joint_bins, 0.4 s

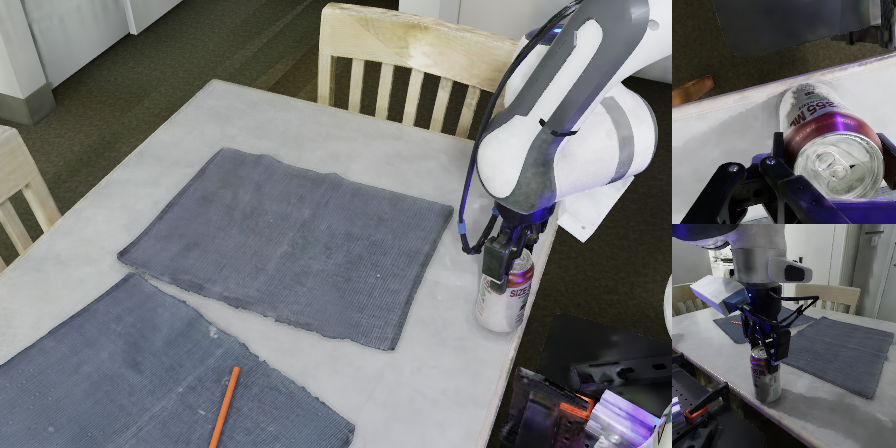R joints -49 -4 9 -167 2 162 -29, 252 -221 95, -2 2 -100, 25 97 1, 65. Camera 190 504 798, 30 -68 -67, -92 -40 0

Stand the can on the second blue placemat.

127 128 128 128 128 128 129 187
